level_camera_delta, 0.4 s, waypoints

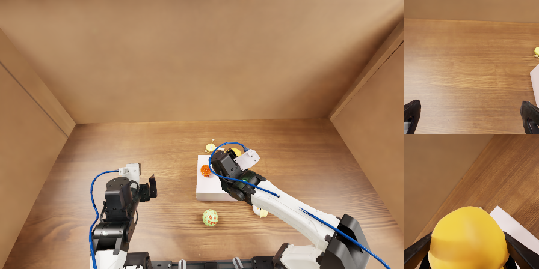R 126 639 400, 20 49 85, 63 60 -50, 59. L -226 631 300, -6 52 85, 100 1 6, 95. Camera 873, 0 78 63, 100 0 0

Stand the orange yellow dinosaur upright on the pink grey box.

R507525499498501493496 L501500500500501500501
